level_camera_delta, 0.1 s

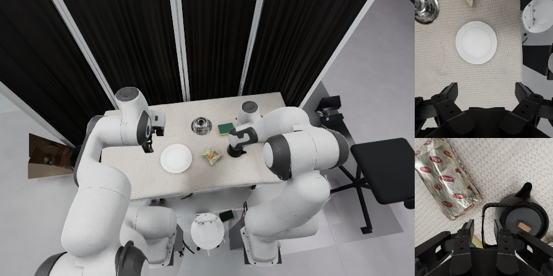R 218 1072 604, 6 99 12, -49 14 -86, 31. L -225 842 442, 2 100 3, 4 3 -100, 85. Camera 1157, 2 88 48, 100 -2 0

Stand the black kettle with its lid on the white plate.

R500502504500499500497
